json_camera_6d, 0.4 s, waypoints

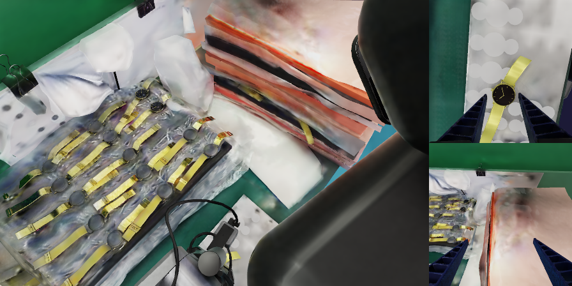R 245 -293 498, -64 -15 75, 61 -70 38, 103. L -2 305 692, 16 26 95, 84 47 -27, 52. Camera 775, 0 -50 -87
{"right": {"position": [0.245, -0.293, 0.498], "rotation": [-0.469, -0.699, -0.540, 0.606, -0.699, 0.380], "gripper": 0.103}, "left": {"position": [-0.002, 0.305, 0.692], "rotation": [0.518, -0.844, 0.141, 0.840, 0.471, -0.270], "gripper": 0.052}}

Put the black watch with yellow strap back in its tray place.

{"right": {"position": [0.245, -0.293, 0.498], "rotation": [-0.469, -0.699, -0.540, 0.606, -0.699, 0.380], "gripper": 0.103}, "left": {"position": [-0.002, 0.310, 0.699], "rotation": [0.519, -0.843, 0.142, 0.839, 0.470, -0.274], "gripper": 0.052}}
